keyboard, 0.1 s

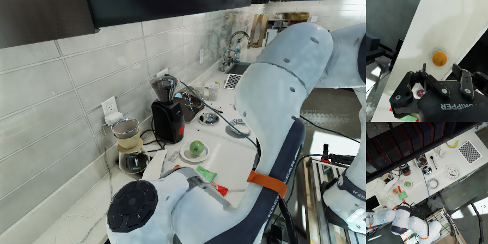R -69 560 133, 2 100 0, -100 1 -3, 72. Camera 640, -2 55 83, 100 3 0

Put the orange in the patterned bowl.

> f5
